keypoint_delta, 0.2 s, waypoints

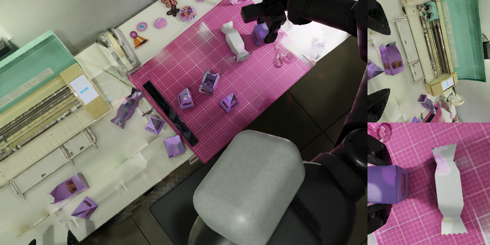R 307 1094 568, -2 100 -1, -31 0 95, 59. L -366 891 -136, -21 56 80, 97 1 25, 92. Camera 1130, 0 98 19, 100 0 0

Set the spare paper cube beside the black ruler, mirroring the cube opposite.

R500468502487499540513499461
